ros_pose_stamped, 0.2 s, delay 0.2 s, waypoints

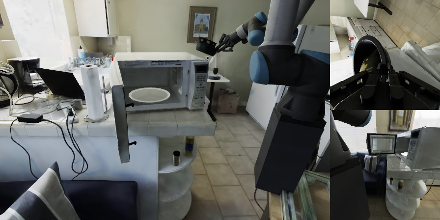R 394 -483 937, 74 -28 -61, -53 33 -78, 12. Camera 251 767 1028, 35 -84 -42, -92 -39 3
pose: {position: {x: 0.3943, y: -0.4827, z: 0.9373}, orientation: {x: -0.465, y: 0.768, z: -0.345, w: 0.272}}
gripper: {position: 0.0121}

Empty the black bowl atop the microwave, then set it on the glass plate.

pose: {position: {x: 0.3992, y: -0.4788, z: 0.9568}, orientation: {x: -0.456, y: 0.767, z: -0.352, w: 0.283}}
gripper: {position: 0.0000}
